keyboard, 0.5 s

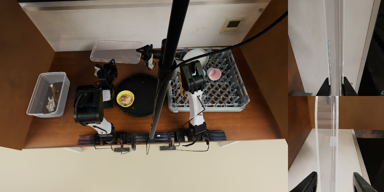R -47 681 679, -99 1 12, -1 -100 0, 39. L -203 692 618, 10 2 99, -2 -100 2, 12. Camera 916, -1 88 47, 100 2 0

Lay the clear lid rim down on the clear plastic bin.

R> d40 r2 s11 e2 z7 L> a47 f5 s8 k1 q9 x12
